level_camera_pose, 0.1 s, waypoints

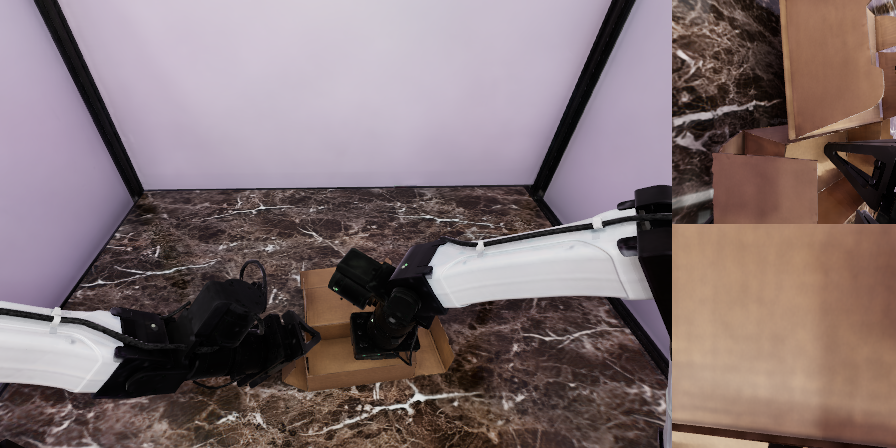R 58 564 321, -13 97 21, 99 11 13, 0. L -69 515 295, 59 68 43, 72 -68 9, 69. Camera 580, -1 65 76, 100 1 0
R515641330487597521599511513000 L483629324559568543572432509069

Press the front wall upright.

R514642331486596523599511512000 L486627324557568545573432509064
